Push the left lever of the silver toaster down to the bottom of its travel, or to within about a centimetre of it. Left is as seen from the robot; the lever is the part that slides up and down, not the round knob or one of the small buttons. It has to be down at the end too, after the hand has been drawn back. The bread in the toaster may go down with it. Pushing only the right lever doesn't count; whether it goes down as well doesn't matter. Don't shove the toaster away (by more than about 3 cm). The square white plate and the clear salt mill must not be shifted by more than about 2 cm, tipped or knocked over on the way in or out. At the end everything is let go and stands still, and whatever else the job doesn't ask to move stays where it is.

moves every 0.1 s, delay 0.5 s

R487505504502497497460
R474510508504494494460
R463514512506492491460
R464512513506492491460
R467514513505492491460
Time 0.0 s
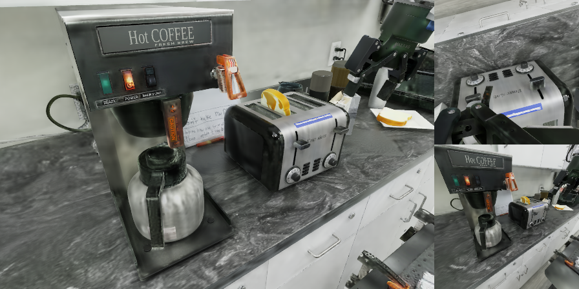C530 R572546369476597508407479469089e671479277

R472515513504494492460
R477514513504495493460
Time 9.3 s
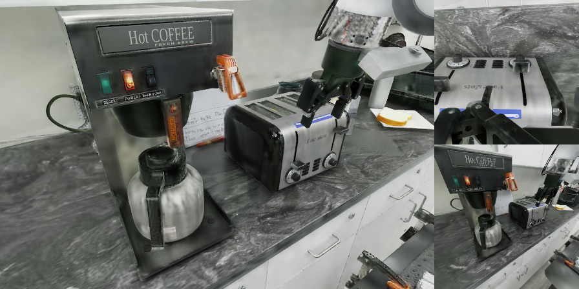C530 R555561374491598516412500453089e652465292

hold
hold
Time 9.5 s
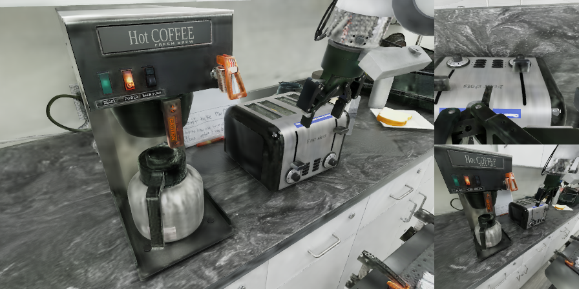C530 R555561374491598517412500453089e652465292

hold
hold
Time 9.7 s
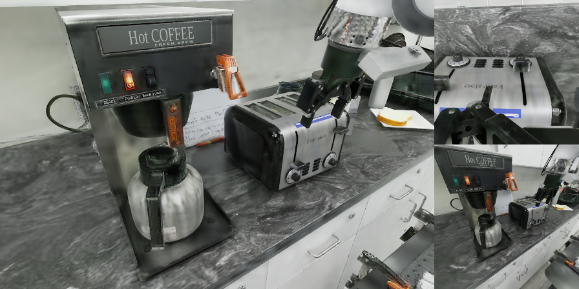C530 R555561374491598517412500452089e652465292

hold
hold
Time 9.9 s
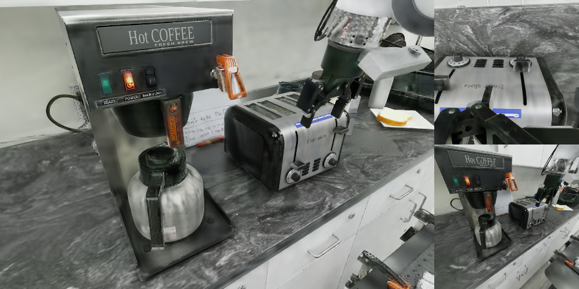C530 R555561374491598517412500452089e652465292

hold
hold
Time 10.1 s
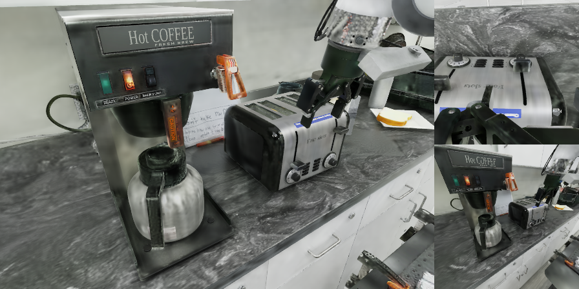C530 R555561374491598517412500452089e652465292

hold
hold
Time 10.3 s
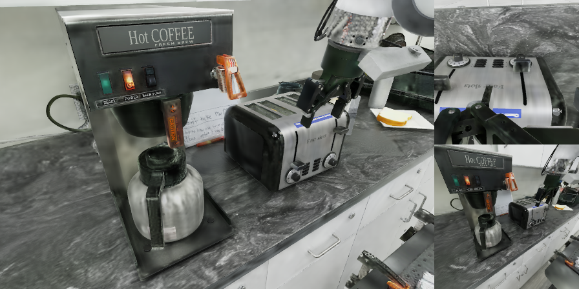C530 R555561374491598517412500452089e652465292

done
